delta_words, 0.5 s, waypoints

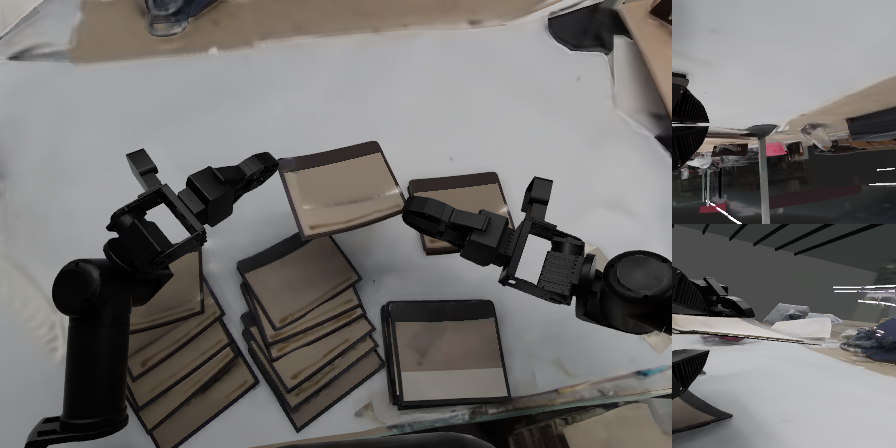R 121 560 308, -89 8 46, 12 99 6, 29. L -112 554 397, 69 20 69, 24 -97 5, 2. Camera 720, 0 89 45, 100 0 0

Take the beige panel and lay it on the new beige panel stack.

R left 8 away 6 tipaway 0 open 1 L right 0 tipaway 0 close 2
